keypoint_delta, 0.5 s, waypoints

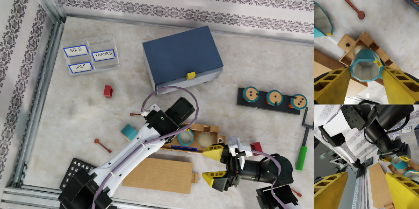R 141 735 7, -99 7 14, 15 65 75, 77. L 33 860 115, 8 99 7, 78 -11 61, 58. Camera 946, 0 97 24, 100 0 0

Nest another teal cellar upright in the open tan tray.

R500499499499498498502504505 L497501498463507469528496519
